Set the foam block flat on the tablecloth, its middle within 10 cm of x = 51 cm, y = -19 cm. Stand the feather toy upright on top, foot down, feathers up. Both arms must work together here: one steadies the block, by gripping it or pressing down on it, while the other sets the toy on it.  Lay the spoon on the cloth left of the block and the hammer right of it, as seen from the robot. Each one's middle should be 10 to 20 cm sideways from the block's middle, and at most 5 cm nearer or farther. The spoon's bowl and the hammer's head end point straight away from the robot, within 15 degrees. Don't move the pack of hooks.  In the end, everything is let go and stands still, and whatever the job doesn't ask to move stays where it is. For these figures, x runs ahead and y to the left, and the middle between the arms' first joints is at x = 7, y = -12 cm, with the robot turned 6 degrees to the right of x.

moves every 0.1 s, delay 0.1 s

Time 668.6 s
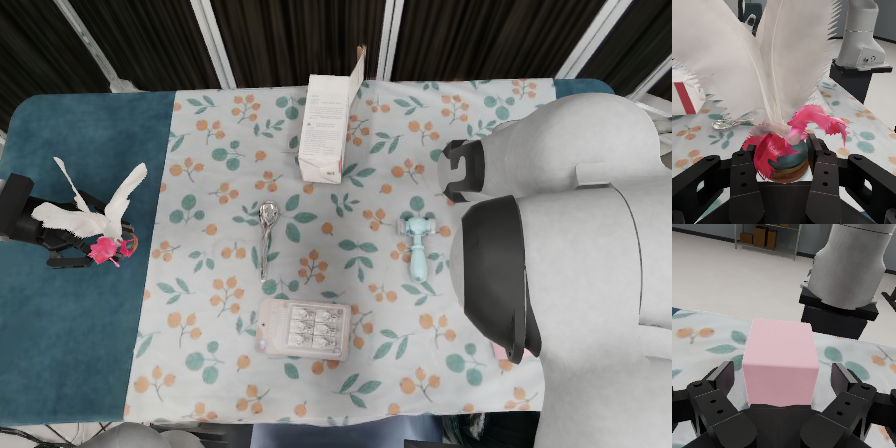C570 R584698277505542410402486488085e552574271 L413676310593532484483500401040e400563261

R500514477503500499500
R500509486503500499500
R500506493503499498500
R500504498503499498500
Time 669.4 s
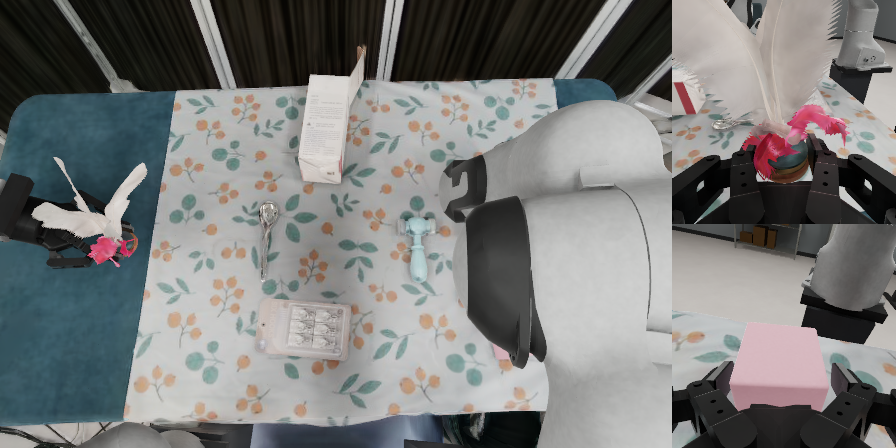C570 R585700273505544410402486488083e552573270 L413676310593532484483500401040e400563261

R499502498502500499460
R499501499501500499460
R500500500501500499460
R501500500500500500460
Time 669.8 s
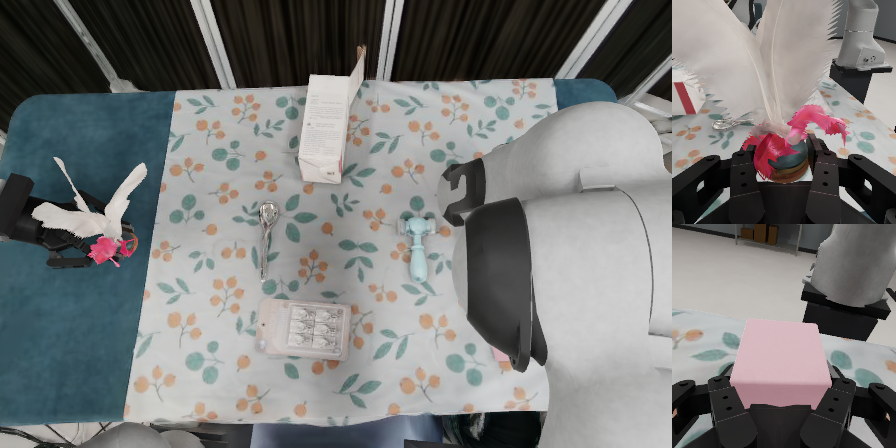C570 R584700273506545411402487487061e552572270 L413676310593532484483500401040e400563261

R501500500500500500460
R502500500500500500460
R502500500500500500460
R500482500499505500490
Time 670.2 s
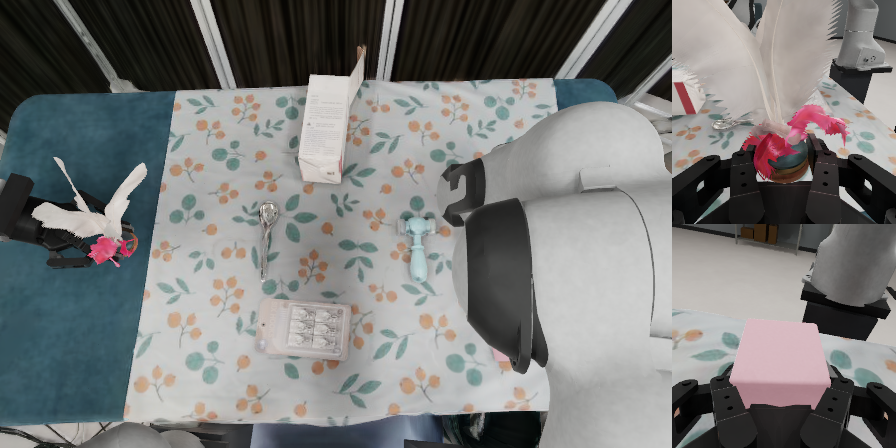C570 R584700273506545411402488488061e552571269 L413676310593532484483500401040e400563261

R497464499499509499490
R478448512500519500490
R458439525501527501490
R438449535501533502490
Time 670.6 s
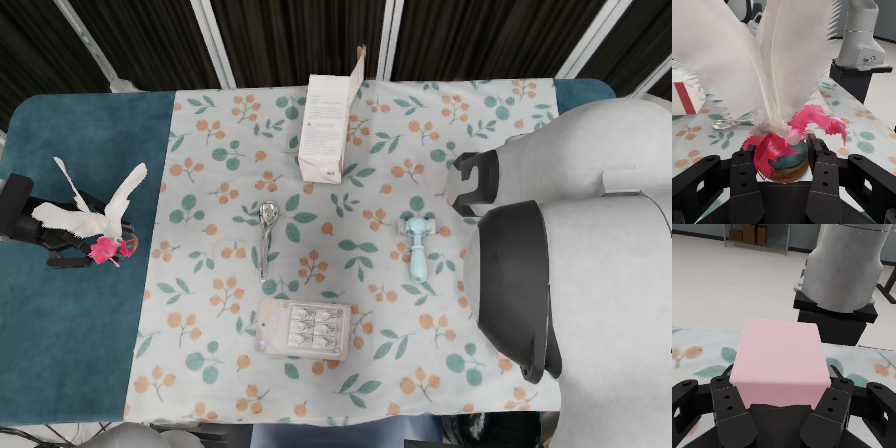C570 R579688275491546411401489505061e553567265 L413676310593532484483500401040e400563261

R428462541500536503490
R424478543499539503490 L516495501
R424488543497541503490 L532490502
R426494544497542503490 L558482505
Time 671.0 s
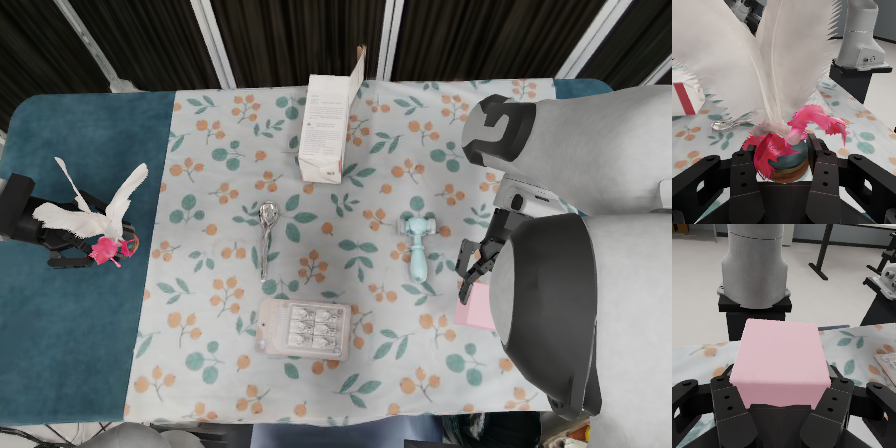C570 R559682286461548421408488538061e555563262 L415676309593532483482500402040e402561261

R427495545497543503490 L578476507
R427496545497544503490 L591473507
R427498544498544502490 L596474505
R424501542499543502490 L596478504
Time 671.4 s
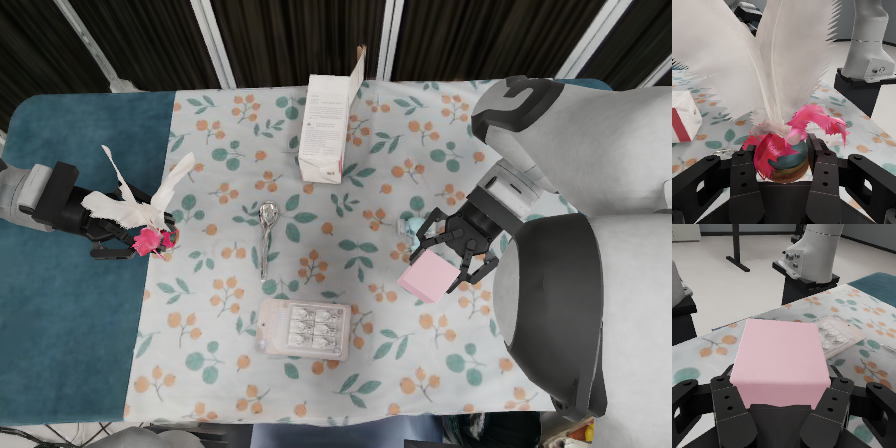C570 R534682301427546449438487578061e554562260 L444669312593531482481500402040e413555257

R421503541499543502490 L594483504
R424515533498539501490 L592490504500497501490
R429527526497535500490 L592496505
R448534520498527500490 L592506506
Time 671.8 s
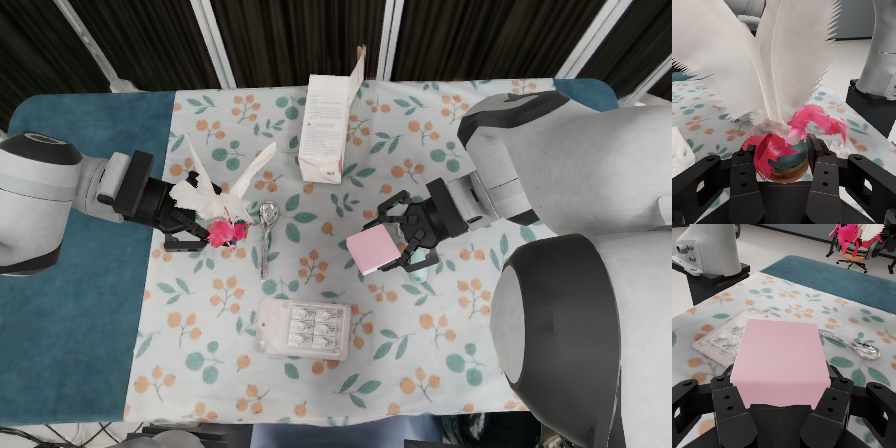C570 R513686311413545478470488594060e552560258 L470666313593533482481500402040e423550254

R465536518500522500490 L593514507
R484533519501516500490 L588526508500498499490
R497530520502513501490 L583535510
R501525518503509502490 L562542512500499497490
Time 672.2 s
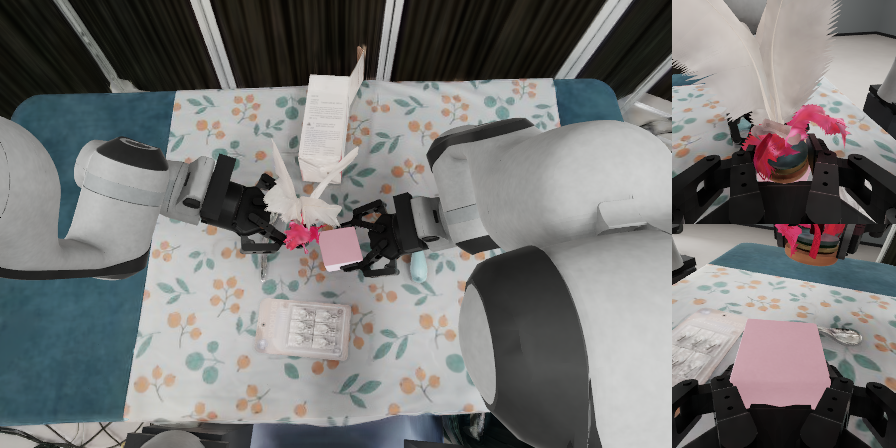C570 R505695313412546494488490599060e548562259 L497671313592535483482500402040e431551256

R501521517504506502490 L543545515500499496490
R500516514504503502490 L520543519500498496490
R499512513503502502490 L506540522500496496490
R498508513503501502490 L502532520500496496490
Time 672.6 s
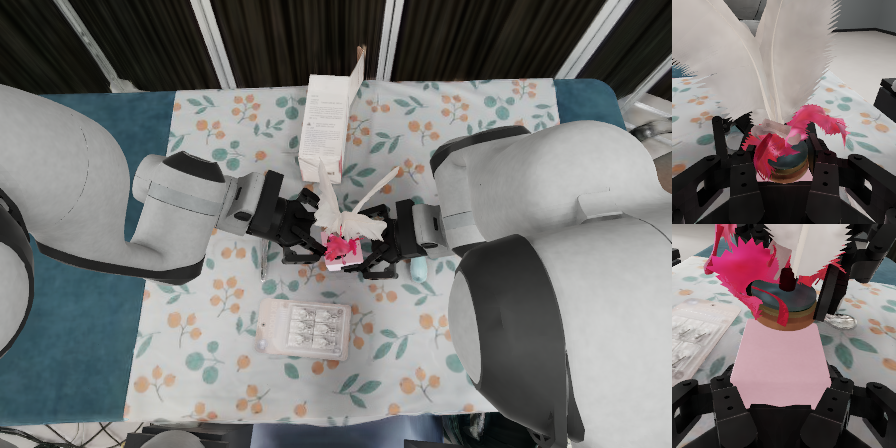C570 R506699314411546497492491599061e548564262 L506683312591536482481499402040e433556265

R497506514504501502490 L502525517500497495490
R497506514504501502490 L503517515501498495490
R496506514504501502490 L503511514501498496490
R496506514504501502490 L503507513501498496490
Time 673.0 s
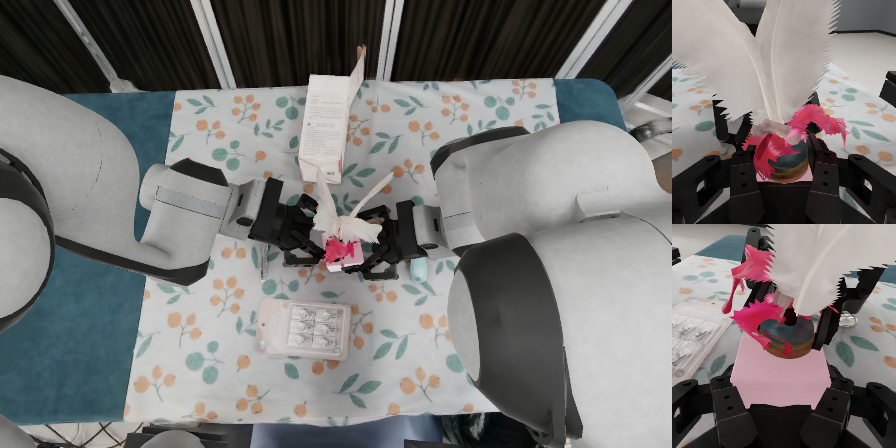C570 R506700314411546498492490599061e548564262 L506688313592535482482499402040e432560270

R497505513503501502490 L503505512500498496490
R498504509 L504505511500498496490
R499502505 L504505511500498496490
L504504511501498496490
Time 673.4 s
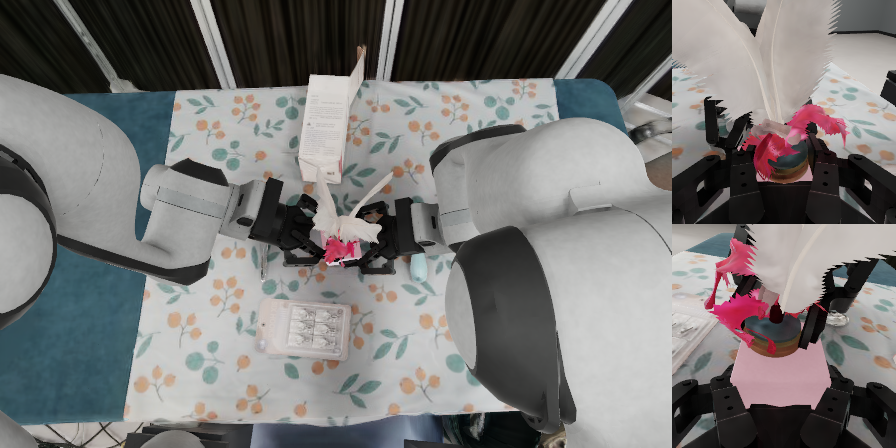C570 R505701318411545500493487599061e548566264 L506689314592535483482499402040e432561272

L503504511501498497490
L503502508500499497490
R500499498 L502500504
R500499498 L501499502500500499532
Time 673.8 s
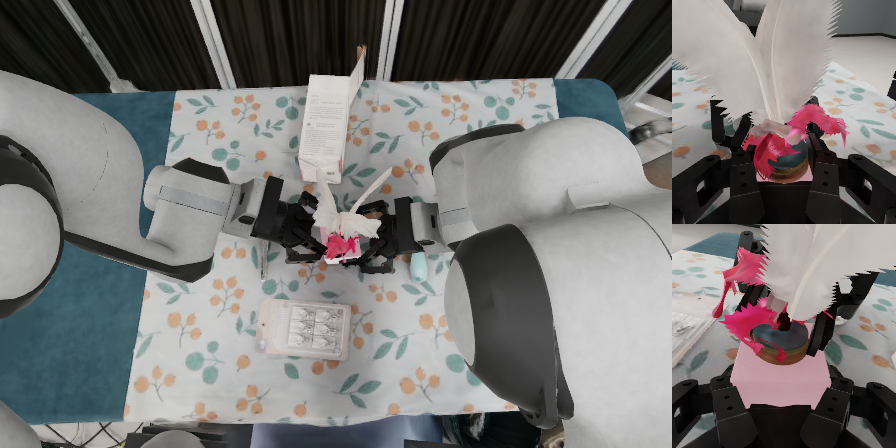C570 R505701318411545500493487599061e548566264 L507690316593532484483500401040e431563273

R500499498 L501499500500500499532
R500499498 L500499499500500500532
R500499498 L500498498500500500524
R500499498 L501498498500500500516
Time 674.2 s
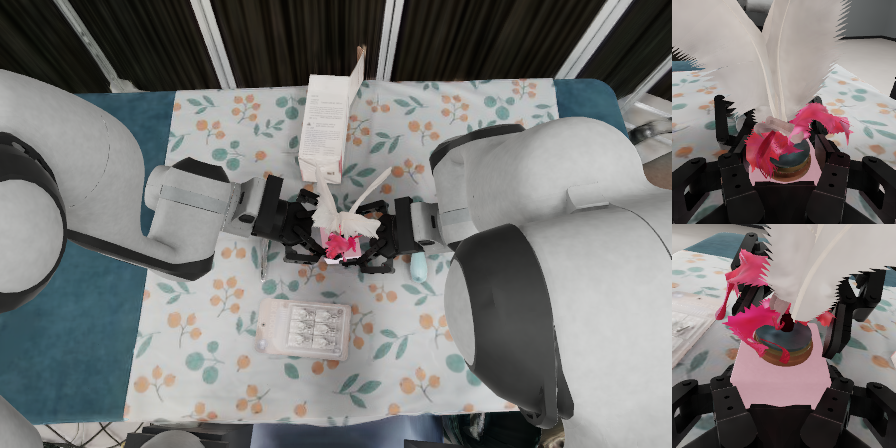C570 R505701318411545500493487599061e548566264 L507690317593532484484500401065e431564274

R501499498 L501498498500500500508
R501499498 L500498498
R501499498 L500499498
R501500498 L500499498
R501500498 L500499498
R501500498 L500499498
L499499498
L499499498
L499499499
L499499499
R500499499500499500525 L482493501
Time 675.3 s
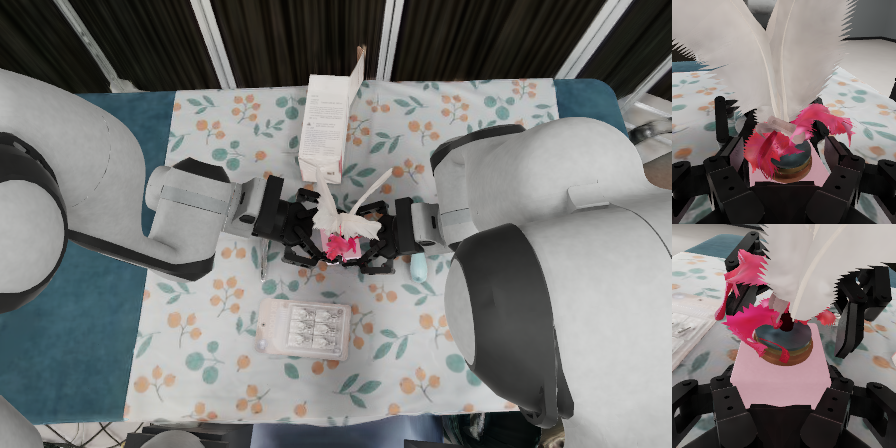C570 R505701317410544500494487599061e548566264 L507690316594532484484500401072e431563274

R500499499500499500525 L465488504499499501500
R501499500500499500525 L445480508
R501499500500499500518 L432474510500501501500
R517490500500500500509 L434475508
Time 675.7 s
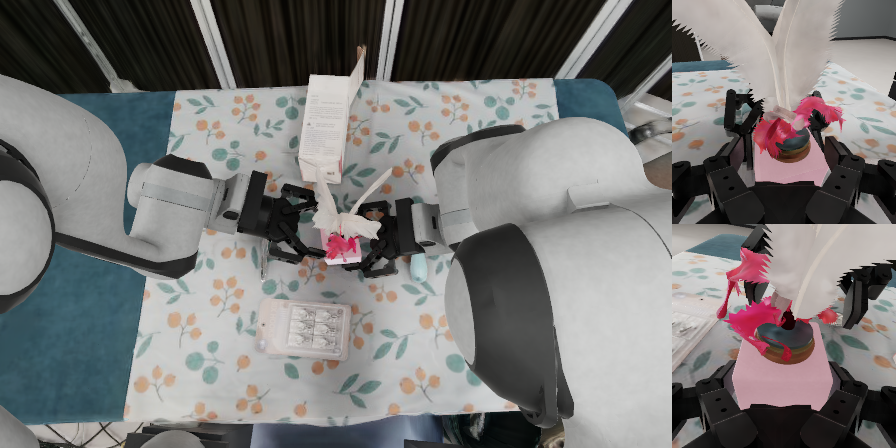C570 R506701317411545499493487599085e549566264 L493685320594532487485502401072e428561270

R533482500499501500500 L443478505
R551469501 L465486500498502501500
R562458502 L484494497497503501500
R557452502 L496499495497504501500
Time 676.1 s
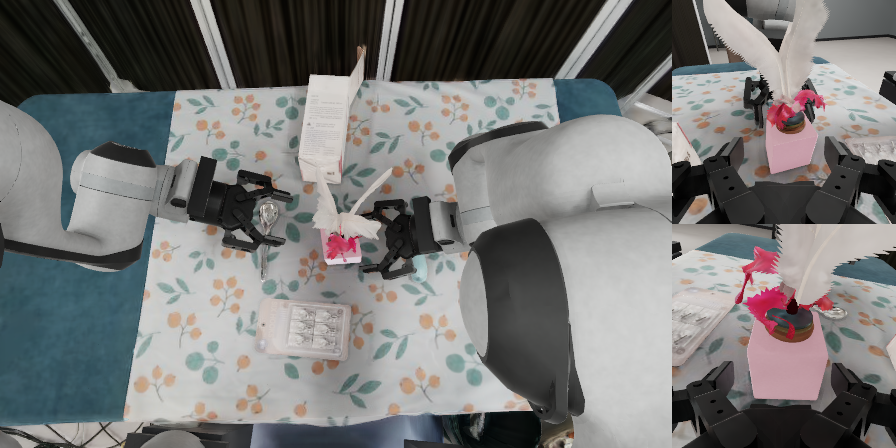C570 R518697317411545498491487599085e553564263 L481680322594531488486503401072e424558267

R547451502499502501500 L500501495497504501500
R525464501 L500502496497503502500
R508477499 L500502497497503502500
R497488498 L500502498498502501500
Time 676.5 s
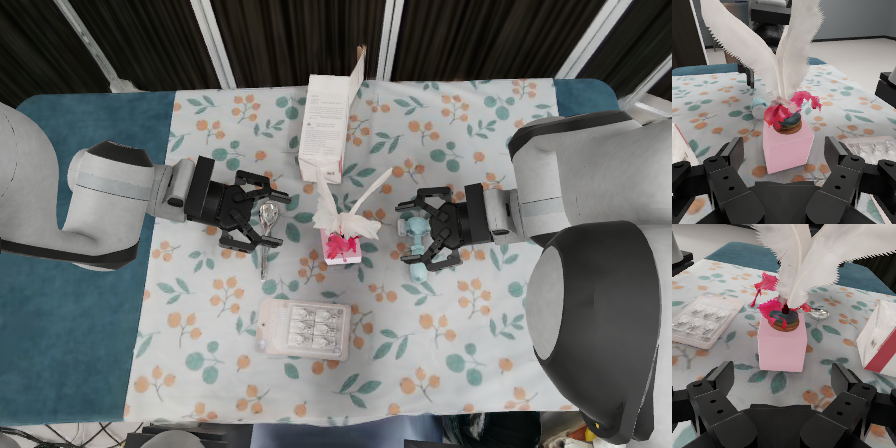C570 R532687318410544500493485599085e559559258 L481680320594532486484501401072e424558267

R493494497
R494495498 L499501503
R494495500 L498501504
R495495501 L498501503
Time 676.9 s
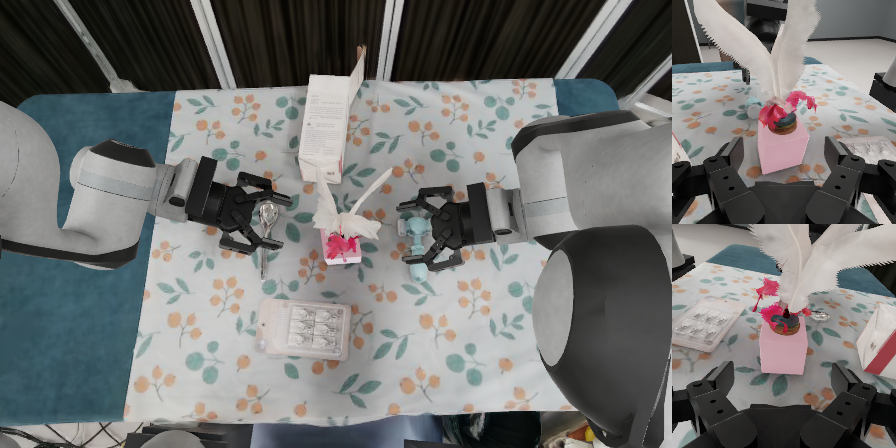C570 R531686317410544499493486599085e559558257 L481680320593532484483500401072e424558267

R497495501 L498501502
R499497501 L499502501
R501500500 L500502501
R502502500 L501502500
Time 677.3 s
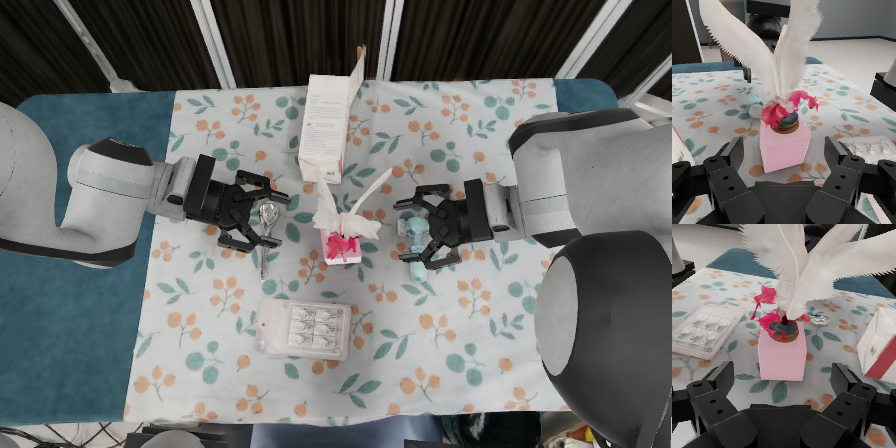C570 R529684317410543499493488599085e559558256 L481680320593532485484500401072e424558267

R502503500 L501502500
R502503501 L501502500
R502502501
hold
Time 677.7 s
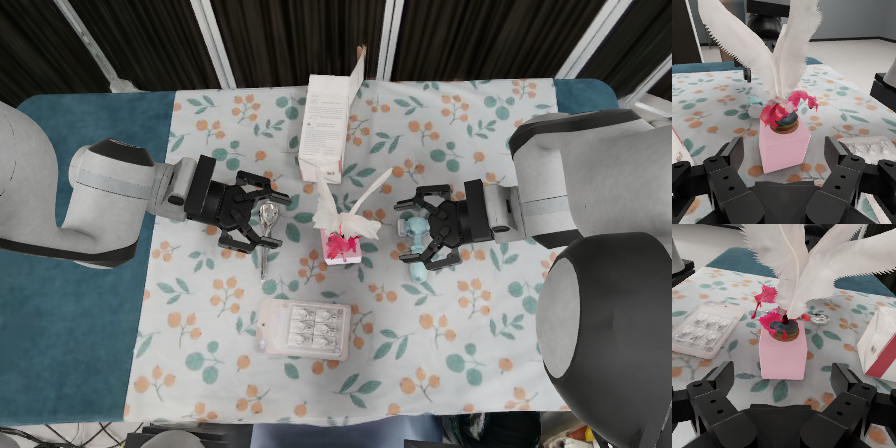C570 R530685317410544499493488599085e559558256 L481681320594532484483500401072e424558267

hold
hold
hold
hold
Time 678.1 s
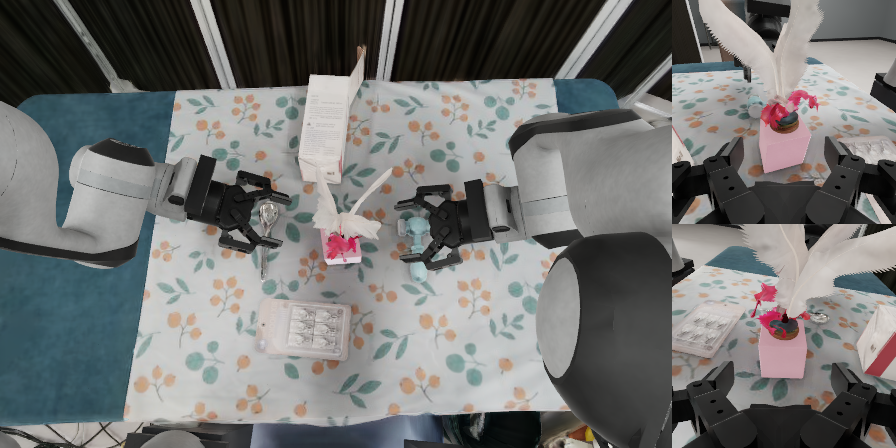C570 R530685317410544499493488599085e559558256 L481681320594532484483500401072e423559267

hold
hold
hold
hold
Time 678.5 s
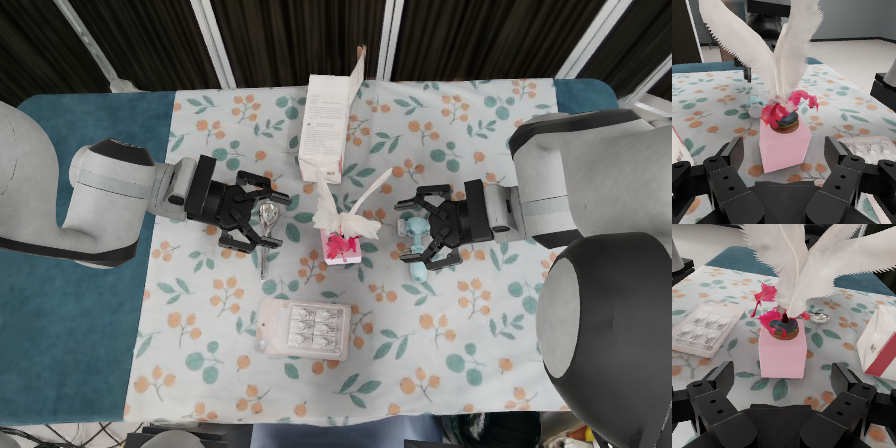C570 R530685317410544499493488599085e559558256 L481681320594532484483500401072e423559267

hold
hold
hold
hold
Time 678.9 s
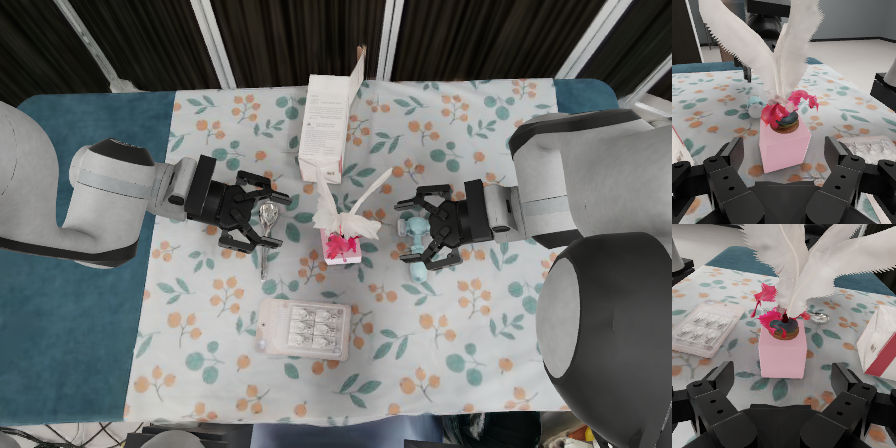C570 R530685317410544499493488599085e559558256 L481681320594532484483500401072e423559267

done
